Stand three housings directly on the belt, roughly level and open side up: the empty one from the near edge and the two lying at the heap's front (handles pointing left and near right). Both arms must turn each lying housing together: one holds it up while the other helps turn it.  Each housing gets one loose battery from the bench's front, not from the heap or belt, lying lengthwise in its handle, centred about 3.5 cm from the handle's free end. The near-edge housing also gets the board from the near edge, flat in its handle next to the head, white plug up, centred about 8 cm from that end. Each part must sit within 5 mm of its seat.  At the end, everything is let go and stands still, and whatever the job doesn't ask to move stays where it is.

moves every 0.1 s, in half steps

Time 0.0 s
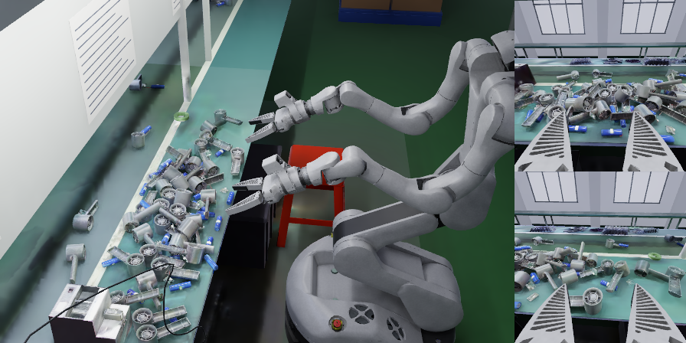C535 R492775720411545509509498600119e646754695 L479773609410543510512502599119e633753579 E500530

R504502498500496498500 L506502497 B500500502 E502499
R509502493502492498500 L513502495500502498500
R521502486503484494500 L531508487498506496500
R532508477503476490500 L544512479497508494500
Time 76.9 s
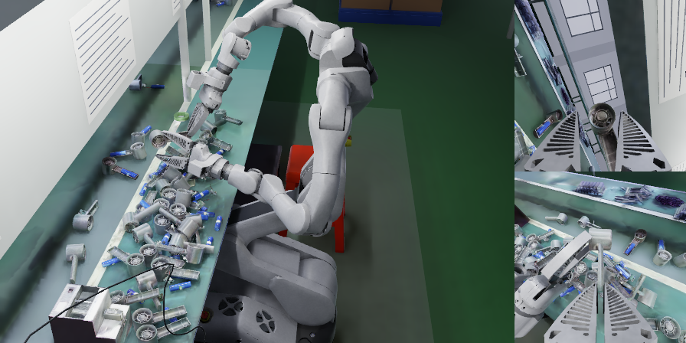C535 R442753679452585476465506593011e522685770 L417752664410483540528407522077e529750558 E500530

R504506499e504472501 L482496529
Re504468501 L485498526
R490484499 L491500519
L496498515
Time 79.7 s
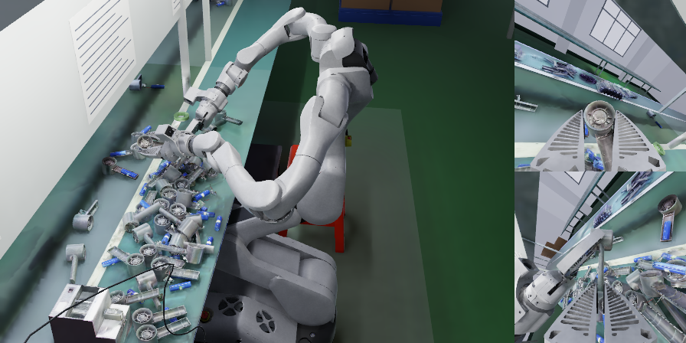C535 R432760667445546430489579560011e545700777 L403756667424534555536452580056e505716543 E500530

R483506482461512495490 L484502502463512495490
R483506482461512495490 L482502502463512497490e458472520
R483506482461512495490 L484502504461512497490e455474528
R483504482463512495490 L484504504463512497490
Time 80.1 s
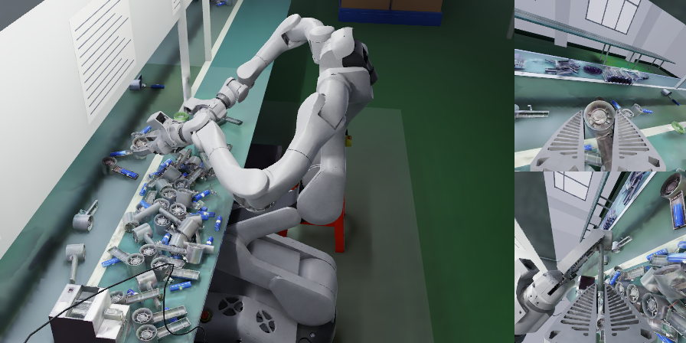C535 R429760664441529425495592540011e545704776 L400757667428548550541471586056e497710546 E500530

R490504489477506497490 L491500505477508497490
R491504491482506498490 L493500505482508498490
R490502489477506497490 L493502505477508497490
R492502489477506497490 L492502503477508497490
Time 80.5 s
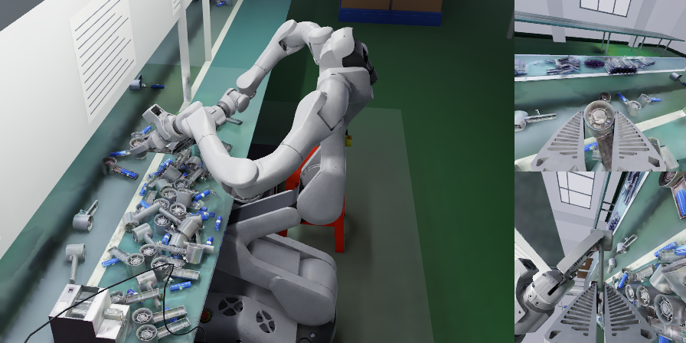C535 R427760662437518424498597524011e542709775 L397758666432558545545485588056e491705551 E500530

R495502493486504498490 L495498505488506500490
R495502493486504498490 L497500504488504500490
R493500491484504498490 L494500503484504498490
R493500491482506498490 L493500505484506498490
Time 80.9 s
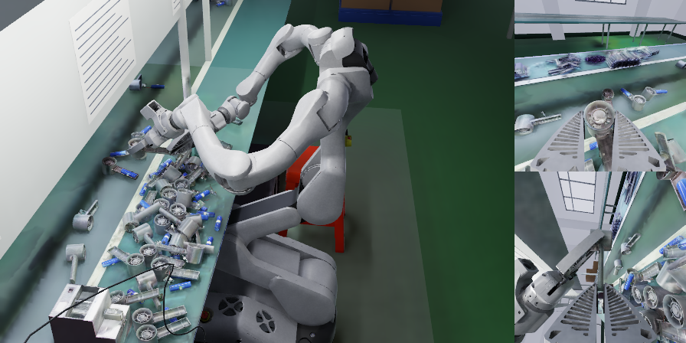C535 R425760661435509425499599512011e541712773 L396759666434564540548496588056e486701556 E500530

R493500493486504498490 L495498505488506498490e478466519
R497500492490502497490 L497498504490504497490e482468515
R497496494 L497492504
L501494506
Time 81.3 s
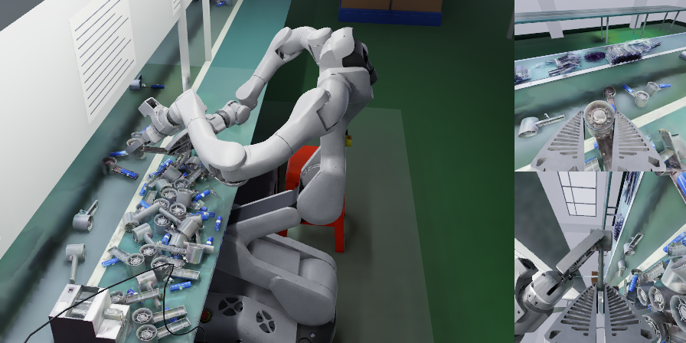C535 R424759660433505426500600506011e539714772 L395759666435567537550501587056e483697559 E500530

R504502497 L503498504
R504502497 L503500504
R504502497 L503500504
R504502497 L503500504
R504502497 L503500506
R504502497 L503500506
R504502497500500500520 L503498504
R504502497500500500520 L503498504
R502502498500500500518 L503500504
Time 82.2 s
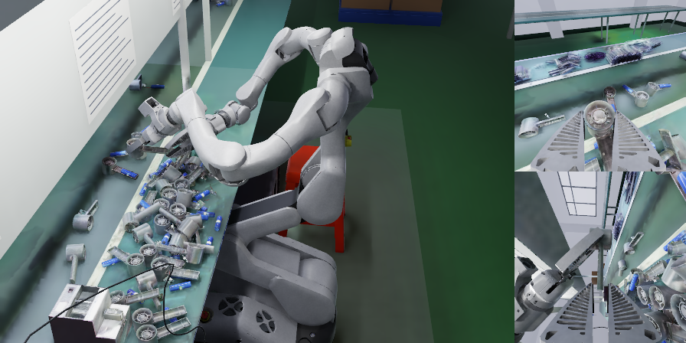C535 R424759660433505426500600506028e539714772 L395759666435567537550501587056e483697559 E500530

L504500503
L504500503
hold
hold
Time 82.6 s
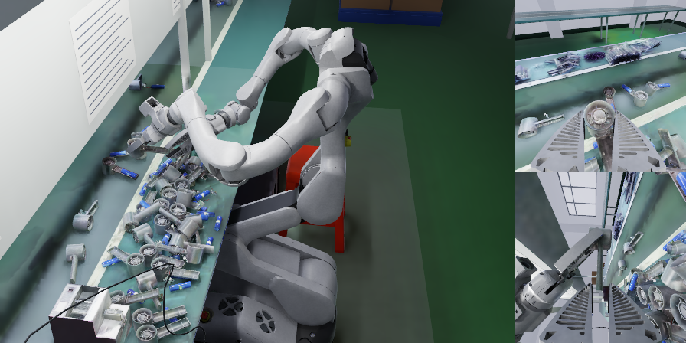C535 R424760660433505426500600506030e540714772 L395759667436567537550501586056e483697559 E500530

R505500505
R509498509
R519498522
R530498530
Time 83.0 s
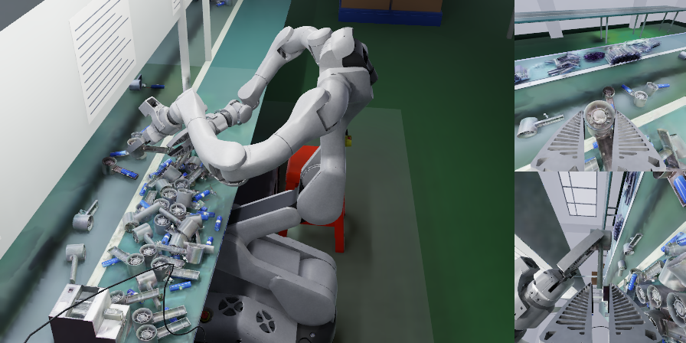C535 R426759662433505426500600506030e541714772 L395759667436567537550500586056e483697559 E500530

R537502533502496500500 L494506499
R540502531504494503500 L488510500500498500490e494486503
R536506513511488509500 L469522498500494502490e490490513
R534512495516484514500 L451518496501490504490
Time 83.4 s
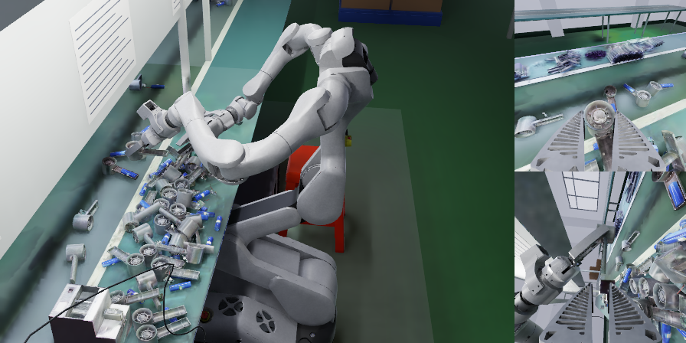C535 R433760666437506423496599511030e547711775 L393762667436567536549500587056e482696560 E500530

R528516480521480517500 L443526498500490502490
R528520470523478519500 L440530502500490502490
R528518466525476521500 L432526501500490502490
R530520466525476519500 L430520503500490500490
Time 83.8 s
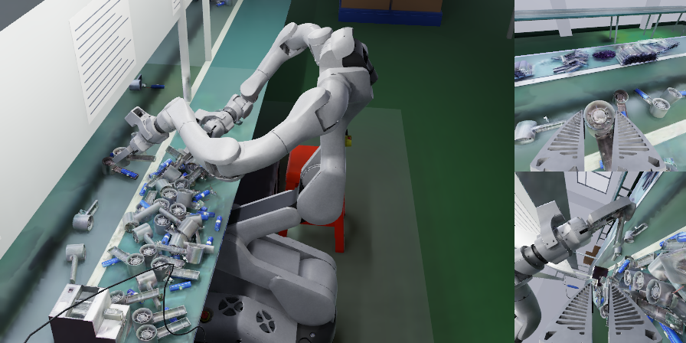C535 R440764660449512415477594527030e544710774 L380769666432567531542500591056e478698567 E500530

R527518464525476519500 L426514502500488500490
R529516464525476519500 L426512504500488502490
R527516464525476521500 L426512504500490502490
R529516464525476521500 L426512504500490502490
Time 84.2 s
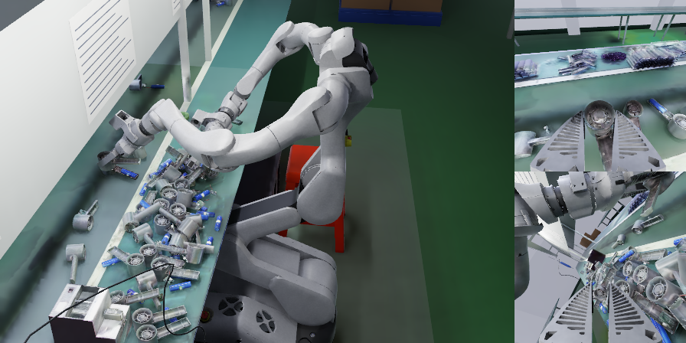C535 R446768653462521410459583537030e540709774 L366773666430567526534500594056e475697578 E500530

R529516464527476521500 L434518503498490502490
R531514463527476519500 L446526503498490502490
R529512464525476519500 L464540503500490502490
R531514463525474521500 L476550503500490502490
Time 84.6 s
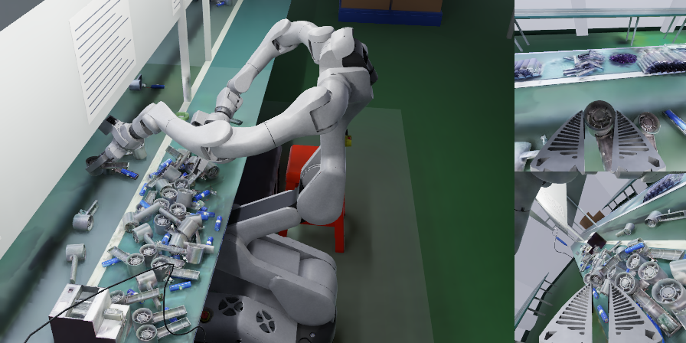C535 R450771647471532410443570543030e535707773 L356778666428566521528500596056e473697588 E500530

R531516463525474521500 L488556504500492500490
R531514463525476521500 L495550505500494500490
R531516463525476521500 L496544503498494500490
R531516463527474519500 L498540500498494500490e505526526
